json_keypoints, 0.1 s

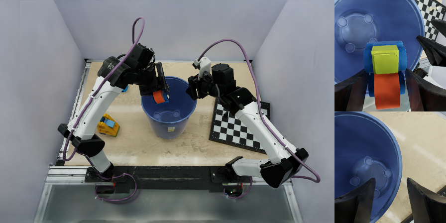R 316 -99 304, 67 55 -50, 62 -79 -3, 51. L 268 39 348, 43 -44 -79, -1 -88 48, 57. Camera -157 16 958, 48 -1 -88, 0 -100 1
{"right": {"points": [235.4, -164.3, 363.9, 293.7, -70.5, 305.0, 337.8, -126.7, 302.5]}, "left": {"points": [216.5, 92.1, 442.3, 267.9, 5.6, 366.4, 268.9, 73.0, 329.3]}}

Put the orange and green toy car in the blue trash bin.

{"right": {"points": [234.3, -210.5, 381.4, 316.7, -135.3, 324.4, 337.6, -203.0, 310.9]}, "left": {"points": [213.7, 46.2, 408.5, 256.8, -25.8, 320.9, 264.1, 6.0, 305.7]}}
